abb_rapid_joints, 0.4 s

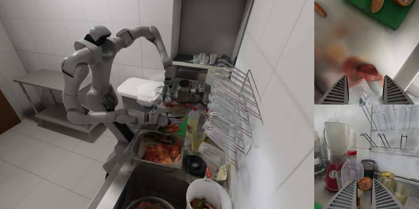R joints -91 -13 -18 -117 3 -13 7, 545 6 211, 86 48 -18, 49 -87 2, 30. L joints -56 76 169 -116 -50 44 -17, 318 423 56, 1 2 -100, -84 -54 -2, 78. Camera 656 -802 878, -28 77 -56, 94 34 0
T_ROB_R: MoveAbsJ [-91.0,-13.2,-17.9,-117.3,2.9,-13.3,7.5], vmax, fine, tool0;
T_ROB_R: g_MoveTo 30.2;
T_ROB_L: MoveAbsJ [-55.7,75.7,169.4,-116.0,-50.4,44.4,-17.3], vmax, fine, tool0;
T_ROB_L: g_MoveTo 78.3;

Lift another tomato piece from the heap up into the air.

T_ROB_R: MoveAbsJ [-90.6,-12.9,-13.7,-116.2,4.7,-13.4,6.8], vmax, fine, tool0;
T_ROB_R: g_MoveTo 25.9;
T_ROB_L: MoveAbsJ [-54.4,73.0,173.4,-115.7,-36.4,34.7,-23.9], vmax, fine, tool0;
T_ROB_L: g_MoveTo 79.6;
